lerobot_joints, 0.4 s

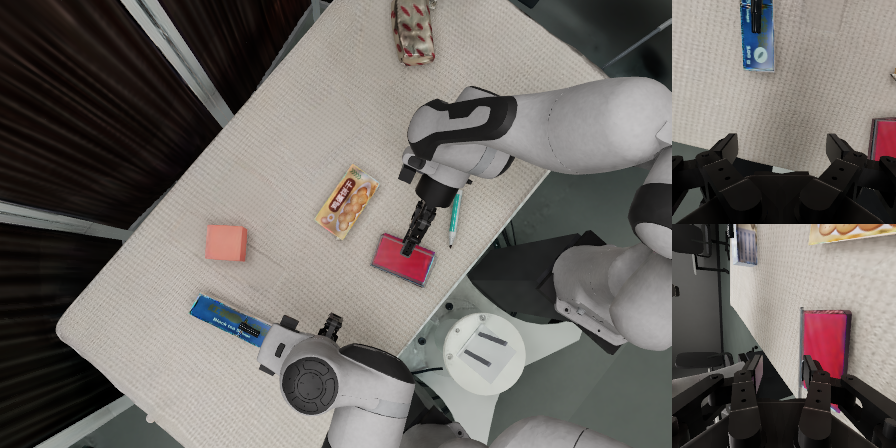R joints -2 17 7 -147 68 117 -117, 329 -42 82, -26 82 -50, 17 -48 -86, 40. L joints -138 42 127 -165 -43 127 -36, 322 225 177, 0 0 -100, 30 -95 0, 85. Camera 385 109 1190, 7 -7 -99, -74 -68 0
{"right_j1.pos": -1.9, "right_j2.pos": 17.0, "right_j3.pos": 6.9, "right_j4.pos": -146.8, "right_j5.pos": 67.6, "right_j6.pos": 117.3, "right_j7.pos": -117.3, "right_grip.pos": 47, "left_j1.pos": -138.2, "left_j2.pos": 42.4, "left_j3.pos": 127.2, "left_j4.pos": -164.7, "left_j5.pos": -42.7, "left_j6.pos": 127.1, "left_j7.pos": -36.1, "left_grip.pos": 100}

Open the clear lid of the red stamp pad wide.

{"right_j1.pos": 5.1, "right_j2.pos": 4.8, "right_j3.pos": 13.0, "right_j4.pos": -153.2, "right_j5.pos": 72.6, "right_j6.pos": 126.4, "right_j7.pos": -106.9, "right_grip.pos": 47, "left_j1.pos": -138.2, "left_j2.pos": 42.4, "left_j3.pos": 127.2, "left_j4.pos": -164.7, "left_j5.pos": -42.7, "left_j6.pos": 127.1, "left_j7.pos": -36.1, "left_grip.pos": 100}
